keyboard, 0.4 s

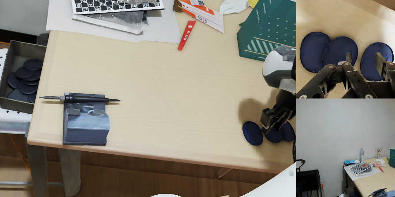R 607 823 490, 7 97 -24, -92 -2 -38, 42. Camera 867, 22 82 53, 96 -26 0

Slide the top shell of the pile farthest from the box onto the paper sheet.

> a8 f4 s24 k12 q6 l6
